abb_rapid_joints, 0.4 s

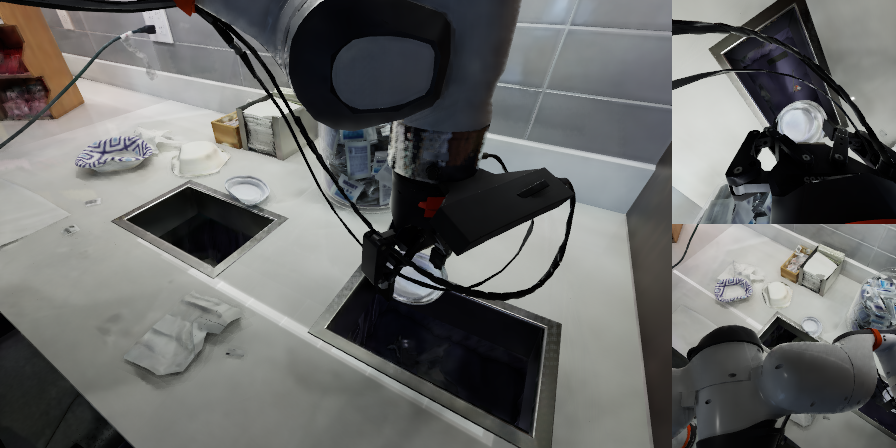R joints -42 39 0 -82 0 123 -107, 538 -483 60, -1 -2 -100, -91 41 0, 78. Camera 245 -575 381, 64 46 -61, 58 -82 -1
MoveAbsJ [-41.7,39.4,0.2,-82.5,-0.4,122.8,-107.3], vmax, fine, tool0;
g_MoveTo 78.1;

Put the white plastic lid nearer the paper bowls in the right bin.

MoveAbsJ [-42.2,40.4,0.6,-80.6,0.6,121.3,-108.7], vmax, fine, tool0;
g_MoveTo 38.0;
